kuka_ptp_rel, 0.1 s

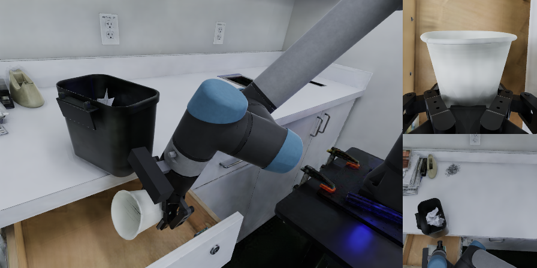R joints -128 -57 109 -162 -98 -41, 324 573 -52, 31 19 -93, 95 0 32, 66. Camera 30 754 329, 62 -61 -49, -66 -75 11

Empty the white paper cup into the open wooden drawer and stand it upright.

PTP_REL {A1 0.84, A2 1.19, A3 -2.22, A4 3.76, A5 -2.33, A6 -1.02}
GRIP(65.9)
